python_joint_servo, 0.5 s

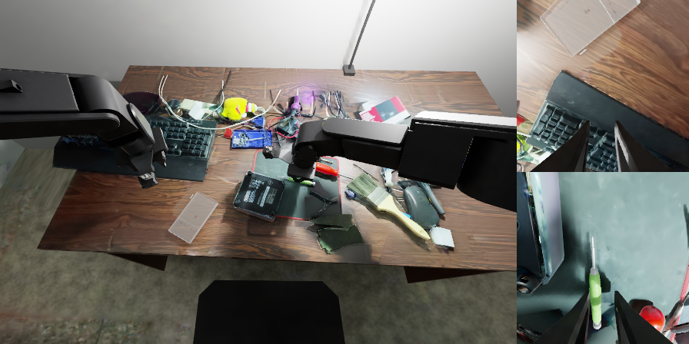R joints -53 20 91 -68 -52 19 64, 536 -78 21, 1 1 -100, 97 -24 0, 24. L joints 79 -48 -113 97 -33 -56 14, 509 285 125, 6 -2 -100, -42 91 -4, 25. Torso joints 20. Base. Camera 218 27 603, 49 2 -87, 1 -100 -1
right.servo_j([-0.927, 0.346, 1.581, -1.186, -0.902, 0.334, 1.114])
right.gripper.move(0.024)
left.servo_j([1.371, -0.832, -1.970, 1.692, -0.568, -0.979, 0.252])
left.gripper.move(0.025)
torso.move(0.020)
base.move(0.000, 0.000, 0.000)

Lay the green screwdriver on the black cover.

right.servo_j([-0.918, 0.346, 1.581, -1.186, -0.900, 0.336, 1.114])
right.gripper.move(0.025)
left.gripper.move(0.026)
